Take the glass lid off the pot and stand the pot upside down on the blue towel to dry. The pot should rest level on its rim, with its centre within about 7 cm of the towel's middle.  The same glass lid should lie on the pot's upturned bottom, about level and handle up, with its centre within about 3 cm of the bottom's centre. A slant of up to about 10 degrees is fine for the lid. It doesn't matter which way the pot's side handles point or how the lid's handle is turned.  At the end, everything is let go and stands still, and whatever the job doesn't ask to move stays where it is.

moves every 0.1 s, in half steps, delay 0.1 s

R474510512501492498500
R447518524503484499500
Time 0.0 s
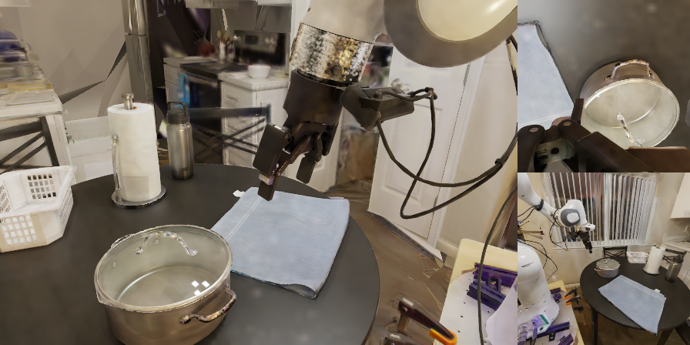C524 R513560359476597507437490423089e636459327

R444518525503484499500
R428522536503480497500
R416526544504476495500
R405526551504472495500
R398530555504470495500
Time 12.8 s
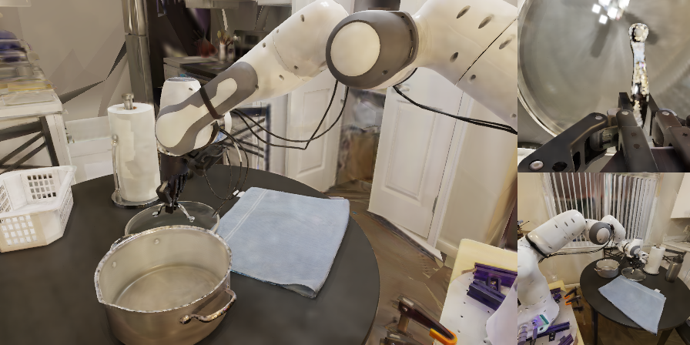C524 R445620452483598503475499403016e551513391

R480518508
R480516508
R480514508
R482514508
R482514508
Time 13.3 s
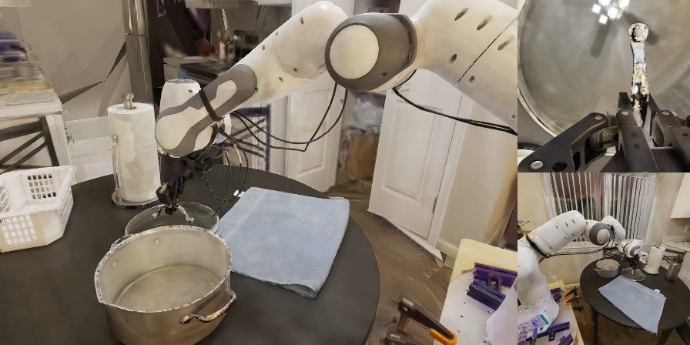C524 R444621453483598503476499403016e551514391

R485510507
R490508505
R497508503
R502506501
R504506499
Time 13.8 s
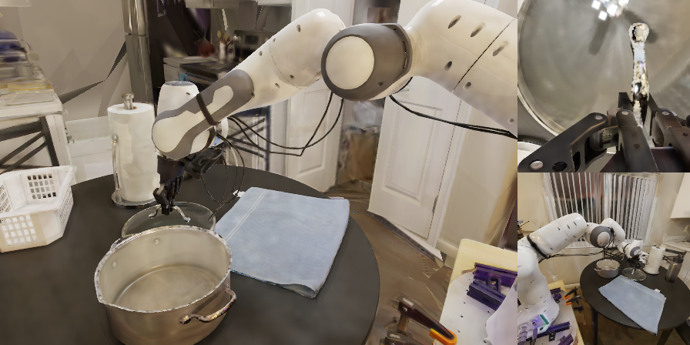C524 R442621454481598504477500403016e550517391

R507506498
R507506498
R507506498
R507506498
R507506498
R507506498
R507506498
R507506498499502497521
R507506498499502497521
R508472494501498498521
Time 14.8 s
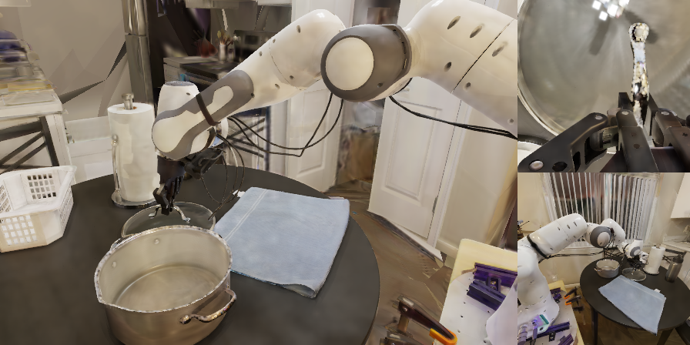C524 R442622454481598504477500403020e550517391

R506432489504496499513
R513388469513484500500
R526354450519474500500
R551354416524466498500
R555390424519474494500
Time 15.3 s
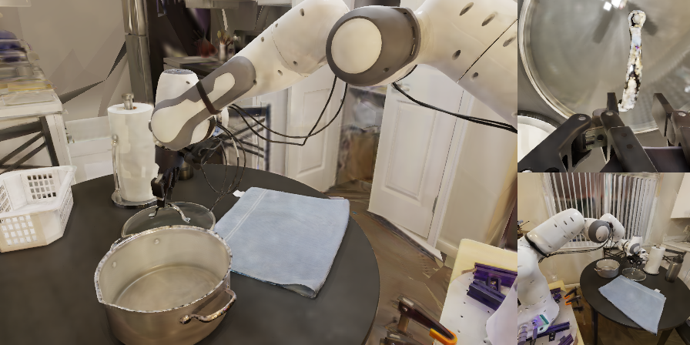C524 R441611453478597508483505401037e551509389

R574408405521472495500
R579434403521474495500
R583450400522474497500
R584456396520474497500
R569462419516480497500
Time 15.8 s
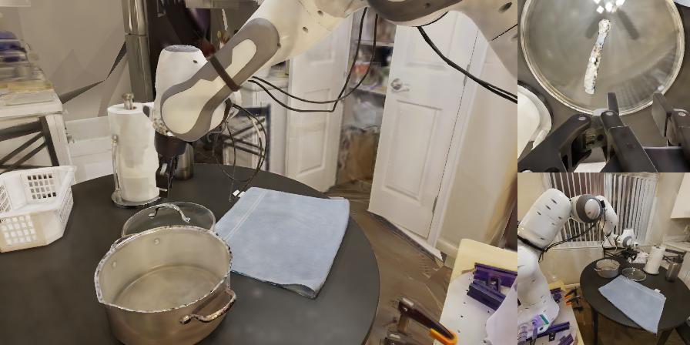C524 R447599439477596516499516401037e558488380

R568462418516482497500
R565460419517482500500
R567458409519480500500
R555462424515486501500
R556460420515486501500
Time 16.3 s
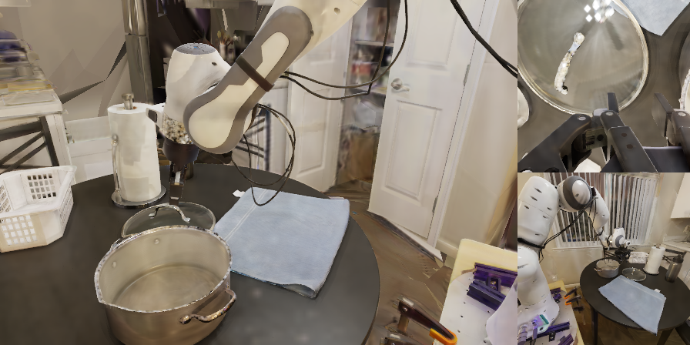C524 R456596425476595521512525404037e564477372

R557458418515484501500
R560458409516482502500
R550462425514486503500
R552464421514486503500
R553468417514484503500
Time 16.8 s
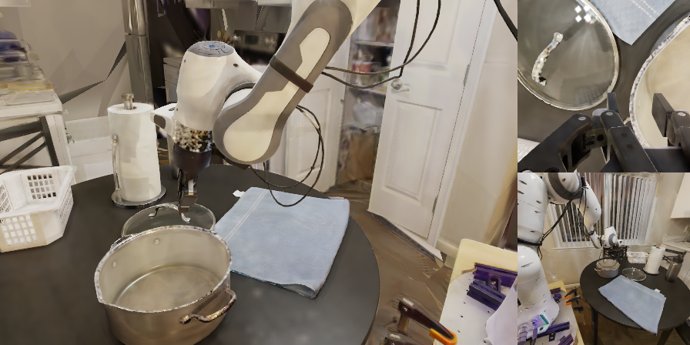C524 R463593413474593526522532408037e570469364

R556470409516482504500
R546472425511486504500
R547474421511486504500
R550476420513484505500
R553478411515482505500
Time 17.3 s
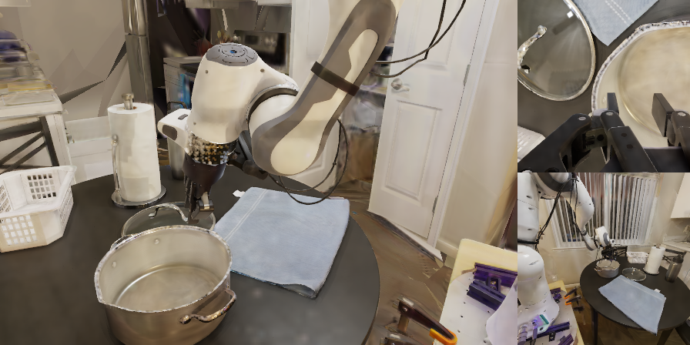C524 R470592400471591531532539414037e576464357

R546480425511486506500
R545482423511486506500
R545486423513484507500
R549490416515480505500
R539488431511486506500
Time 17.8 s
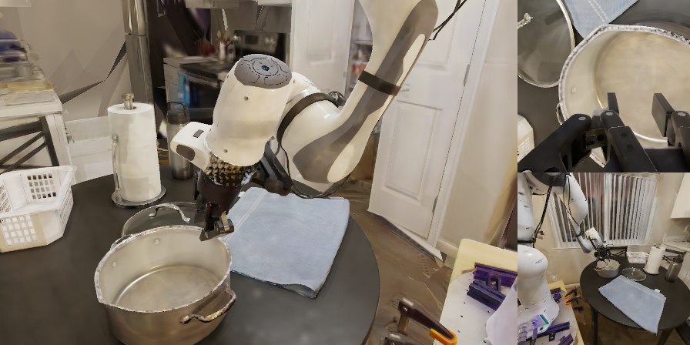C524 R478593387467588535541547421037e581461353

R539490431511486506500
R541492432513484505500
R546498425517482506500
R538492441515488505500
R536492441517488506500
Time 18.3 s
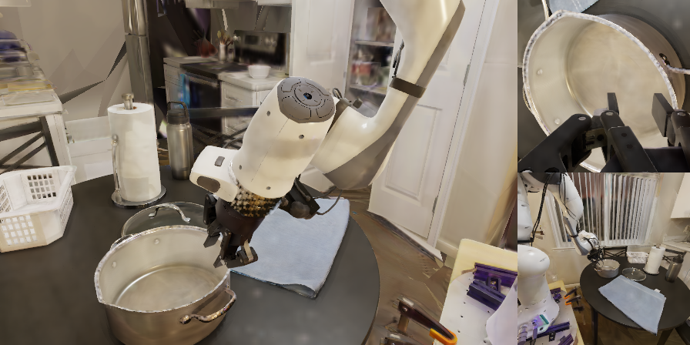C524 R485597373463586535550550429037e584460350

R535492438519486507500
R537496432521484507500
R530492445518488509500
R526488452516490510500
R518484462514490509500
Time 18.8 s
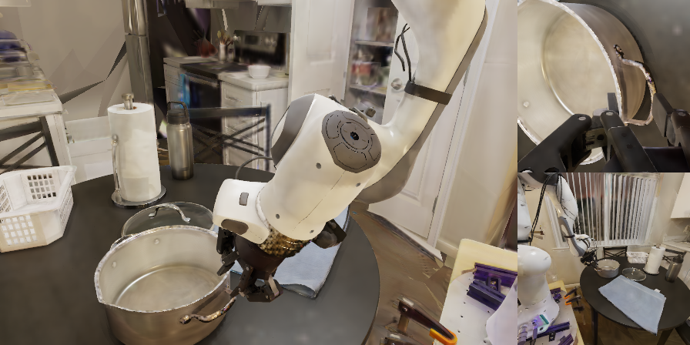C524 R493602360460583538557555439037e585459346

R516482467514490509500
R513480471513492511500
R511480476513492511500
R507478479511494510500
R504476482509494510500
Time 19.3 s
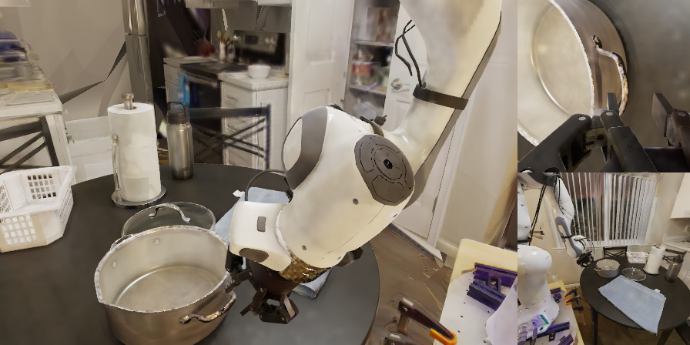C524 R496604354458582539560557444037e585459344

R502474484509496512500
R501474485509496512500
R502476484510496512500
R500474489509496512500
R496472492507496511500
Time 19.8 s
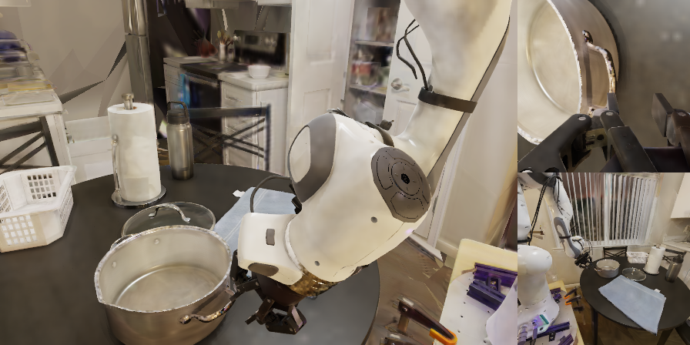C524 R498605351457581539561558447037e585459343

R492470497507498511500
R491470501507498511500
R491470501507498511500
R492470499507498511500
R494474498505498510500
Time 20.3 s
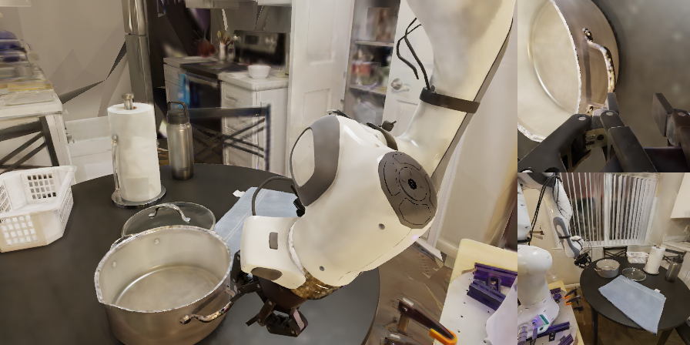C524 R498605351456580540561560448037e586459343

R498480499502500507500
R502490501
R501498503
hold
R499506502
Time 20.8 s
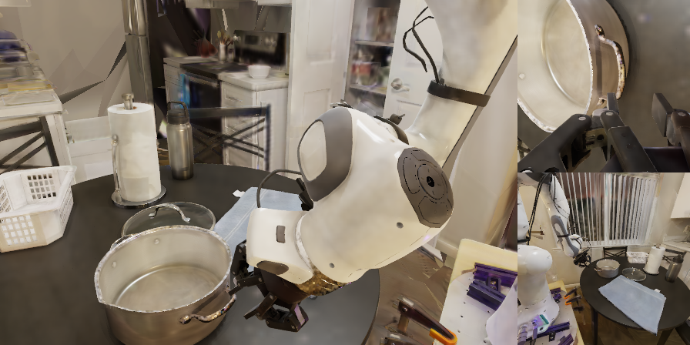C524 R498601350452577541559563449037e589458343

R499506502
R497506501
R497506501
R497506501
R498506499
R498506499
R499506497
R499504497
R497504497
R496502499
R496500499
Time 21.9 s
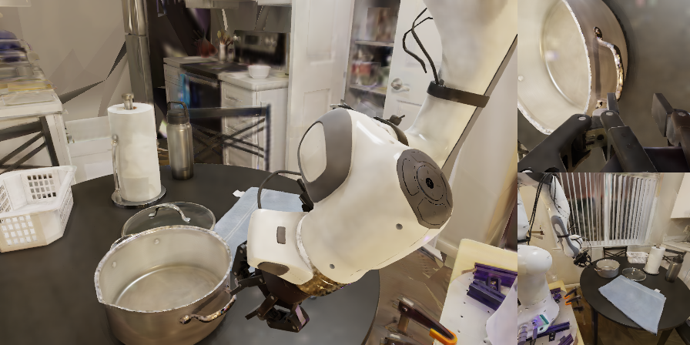C524 R498602351453578541559563449037e589458343

R494500498
R494500498
R496500499
hold
hold
hold
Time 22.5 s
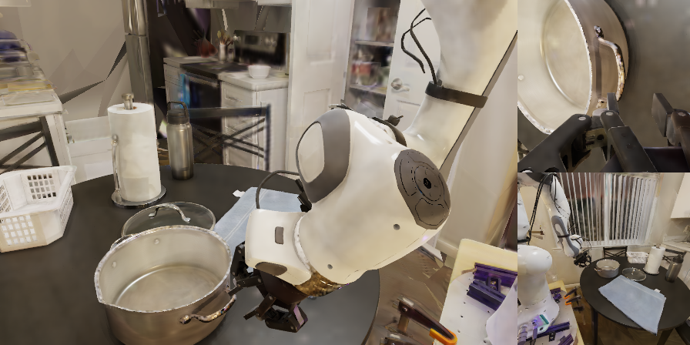C524 R497602351453578541559563449037e588458343

R495514507507498509500
R490528516514496515500
R484542526521496524500
R481550529525498530500
R471550528526498533500
R466544524525496532500
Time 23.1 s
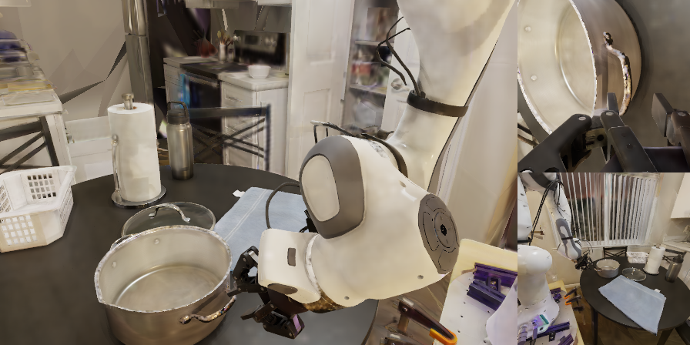C524 R496607355443567547552574457037e582461341

R469532515518496526500
R469524515513498517500
R470516513510500514500
R471508515509500512500
R476506515507498509500
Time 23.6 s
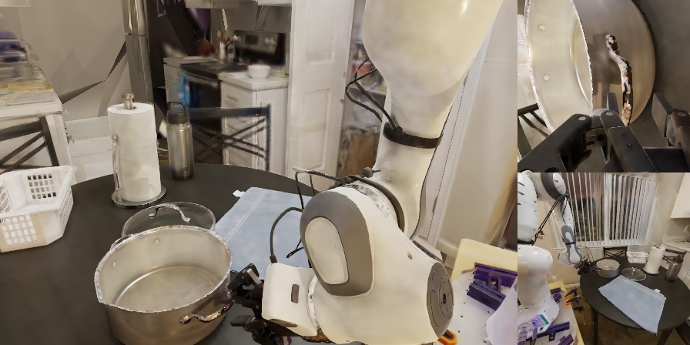C524 R491613359435556552544583465037e570467339

R481504512506498508500
R482504515506500506500
R483504517506500506500
R484504520506500506500
R489502519506500506500
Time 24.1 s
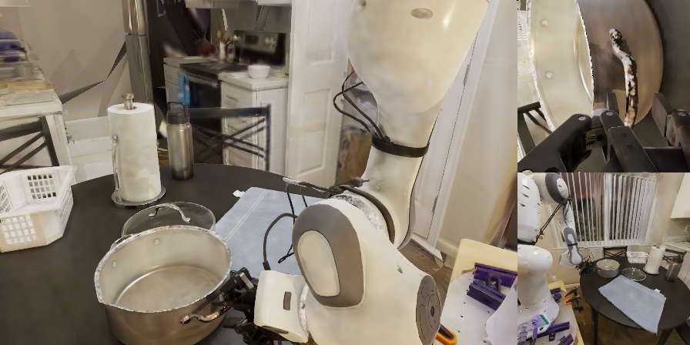C524 R488615360433553552542585467037e566469338

R493500519505502504500
R496496516505502504500
R497494514505502504500
R500492513505502504500
R500492513
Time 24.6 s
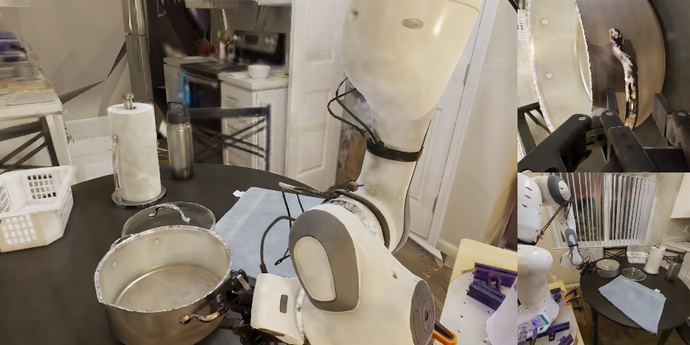C524 R487616361433552553541586468037e565471338

R501494509
R502496505
R504496501
R503498499
R503498499
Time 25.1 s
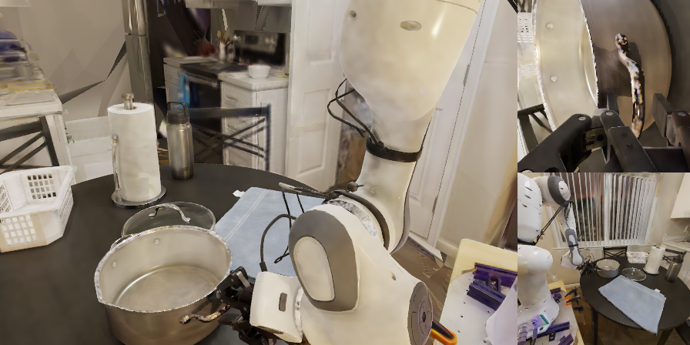C524 R486616362432550554540586469037e565471338

R504498499
R504498499
R504498501
R504498501
R504498501
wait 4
R500496500500500500464
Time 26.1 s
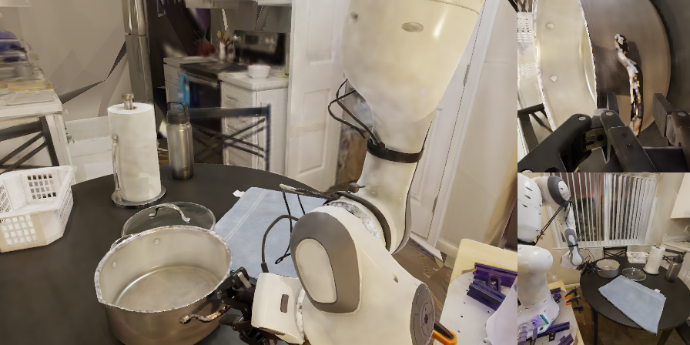C524 R487616362432550554540587469037e565471338

R500496500500500500464
R500496500500500500467
R500496500500500500476
R500496500500500500485
R503498499498500499489
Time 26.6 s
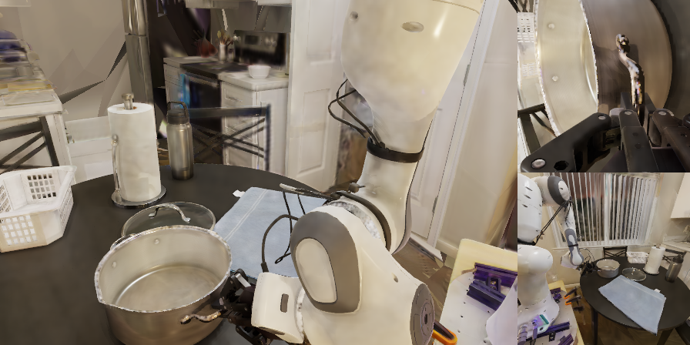C524 R486616362432550554539587469012e565470338

R503498499498500499489
R497480503498500499489
R491462507
R479428518
R465398526
R444364544
R429342557
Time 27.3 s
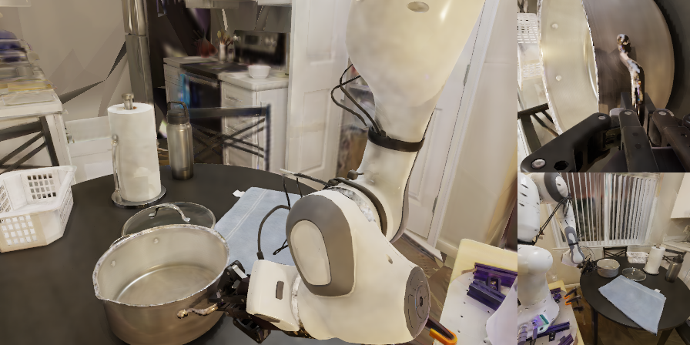C524 R484609364433552553540585467012e570467340

R439370551
R427372557506498502490
R416378561506498502490
R405368564506496500490
R420392552506496500490
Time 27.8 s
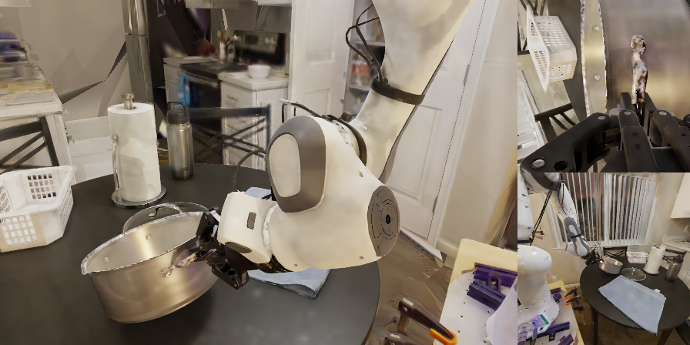C524 R476591372433552553539586466012e581461344

R417382555506496502490
R419370554506496502490
R413348554506496502490
R428370542506496502490
R436366541505494504490
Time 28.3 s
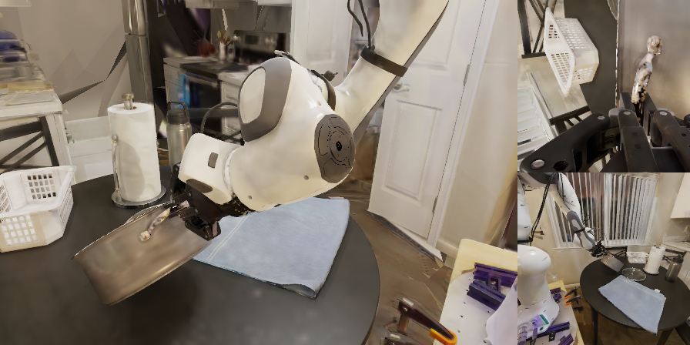C524 R464573382434552554540585466013e586459347

R443366539506494502490
R457374544506500502490
R467378550505506504490
R478392545505520504490
R483406541505532504490
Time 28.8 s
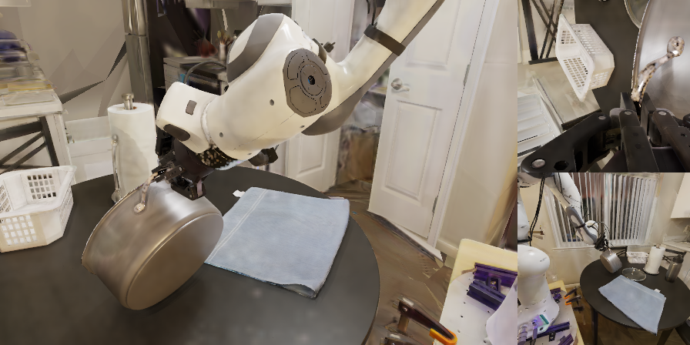C524 R461562387437555556540584462011e590458348

R487414538505540504490
R486418533507544505490
R488422528507546505490
R488424528505546504490
R488428528506546502490
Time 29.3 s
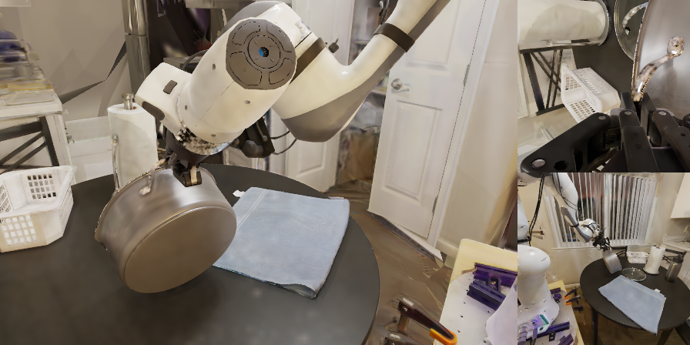C524 R465559392457558569528581449011e591457347

R487432531506548502490
R488438534506548500490
R488444534504548499490
R486448533503548499490
R487450531503548499490
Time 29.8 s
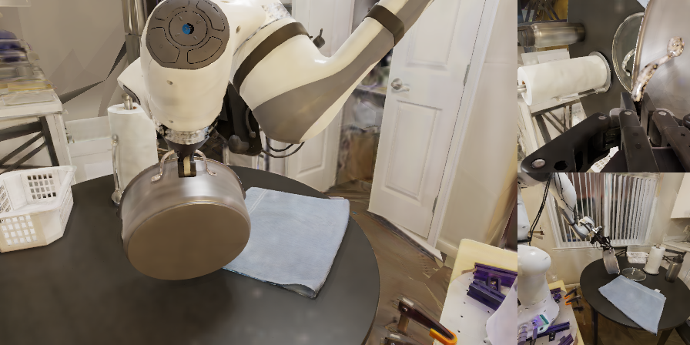C524 R471557396482561577510579440011e587458345

R487450531502548501490
R487450529504550501490
R489454530504552501490
R490456528502552501490
R488460528502552501490
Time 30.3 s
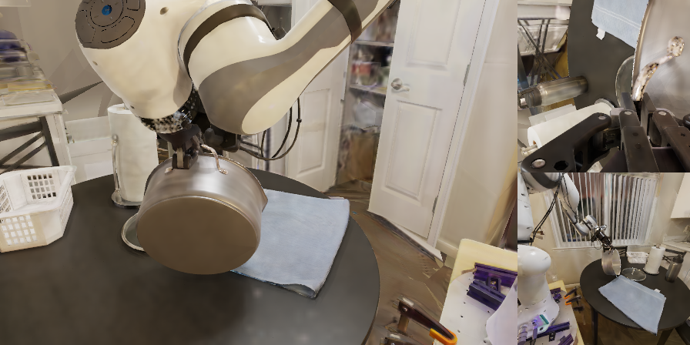C524 R477556400508564576491577436011e580461345

R488464528502552501490
R489466532502552501490
R489470536501554498490
R494478540497550501490
R499488544492546506490
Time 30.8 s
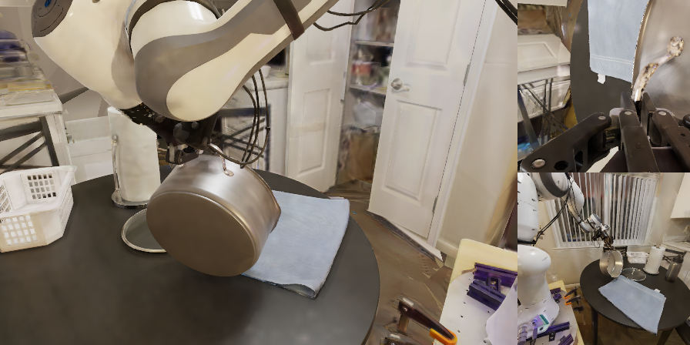C524 R481557402533567567471574440011e571466346

R499496544490538509490
R498496540490528509490
R495490532494520506490
R494498523499512504490
R491506518501508503490
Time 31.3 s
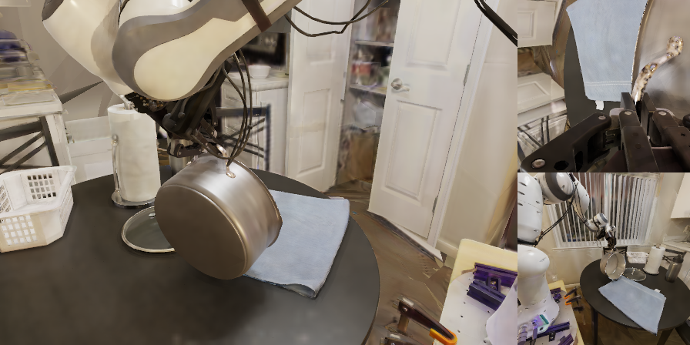C524 R484559407542573554457568441011e567469350

R490508516
R491514518
R494518521
R494520521
R496524524
R498530525
R498530525
R498530525
R498530525
R498530525
